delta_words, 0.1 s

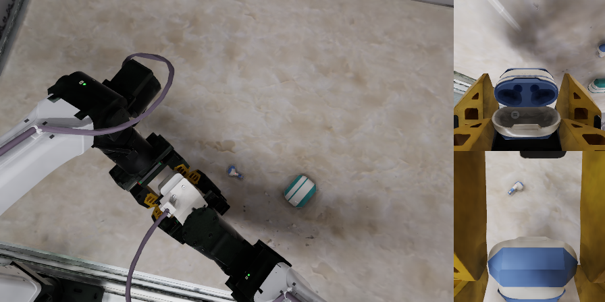R -97 704 97, -59 53 61, 69 -5 72, 62. L -102 666 101, 44 81 -38, 70 -4 71, 43. Camera 779, -1 97 24, 100 1 0

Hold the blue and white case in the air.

R close 10 L right 0 close 5
